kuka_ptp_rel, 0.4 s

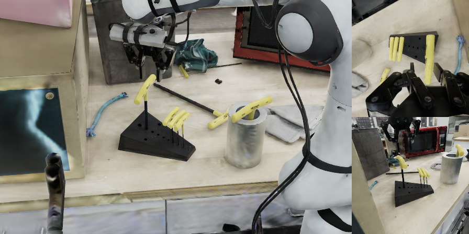R joints 6 4 31 -109 -2 112 63, 458 336 227, -3 -1 -100, 45 89 -2, 43. Camera -706 421 996, 78 -10 -61, -13 -99 0

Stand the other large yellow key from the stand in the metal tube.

PTP_REL {A1 -0.11, A2 -0.23, A3 0.01, A4 -0.21, A5 0.08, A6 0.06, A7 0.13}
GRIP(43.3)
